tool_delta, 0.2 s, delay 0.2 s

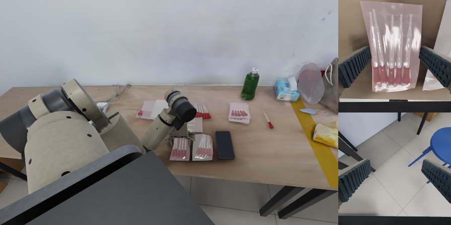R 610 720 -119, 53 74 41, 60 1 -80, 76. L -43 676 420, 0 100 -1, 99 0 -12, 74. Base. Head 52 52. Camera 684, -11 72 68, 99 15 0

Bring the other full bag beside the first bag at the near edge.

R500500500500500500500 L500498464500500500502 E499501
